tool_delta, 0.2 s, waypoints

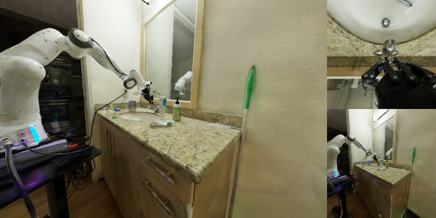R -119 92 1057, 42 81 40, -69 0 72, 30. Camera 202, 0 14 99, 100 -3 0

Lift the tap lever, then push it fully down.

R502500499500504499512
